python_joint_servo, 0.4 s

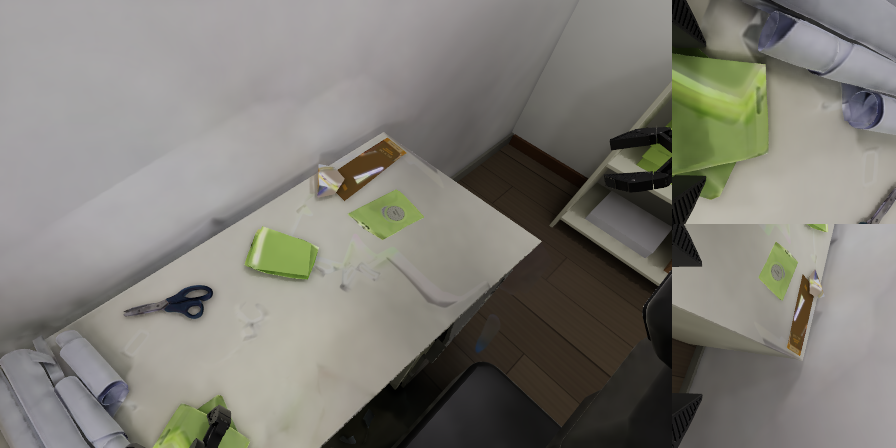R joints 25 -21 -76 -153 1 73 95, 267 -457 219, 76 28 -58, 36 -93 2, 108. L joints 135 77 110 -116 123 18 30, 409 484 10, 47 8 -88, 36 -93 11, 108. Camera 210 320 775, 44 -37 -82, -65 -76 0
right.servo_j([0.441, -0.359, -1.327, -2.679, 0.014, 1.276, 1.657])
right.gripper.move(0.108)
left.servo_j([2.363, 1.340, 1.918, -2.033, 2.152, 0.306, 0.522])
left.gripper.move(0.108)

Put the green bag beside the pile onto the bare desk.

left.servo_j([2.369, 1.398, 1.937, -2.054, 2.115, 0.315, 0.677])
left.gripper.move(0.107)
